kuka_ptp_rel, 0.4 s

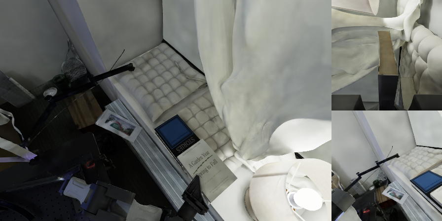R joints -46 137 75 68 -67 96, 456 -228 146, 93 36 4, 4 2 -100, 21. Camera 297 -271 891, 24 43 -87, 88 -48 0

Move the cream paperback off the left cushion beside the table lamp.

PTP_REL {A1 -1.82, A2 4.95, A3 7.38, A4 -2.15, A5 -2.16, A6 0.31}
GRIP(0.0)
